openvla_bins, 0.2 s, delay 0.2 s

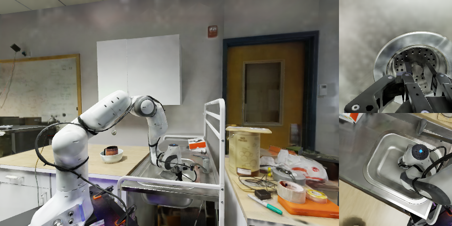R 64 555 954, 10 98 14, -71 -3 70, 26. Camera 428, -1 -100 -4

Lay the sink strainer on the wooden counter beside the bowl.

128 128 128 128 128 128 1
